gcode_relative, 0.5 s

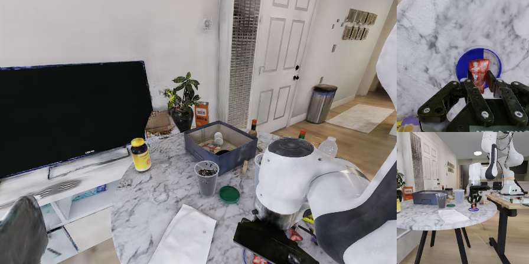R 402 239 30, 0 0 -100, 97 25 0, 30. Camera 334 529 529, 65 -61 -45, -70 -72 -3

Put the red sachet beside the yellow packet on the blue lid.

G91 G1 X0.9 Y0.5 Z-0.8 A0.1 B-0.1 C0.1 S46.2
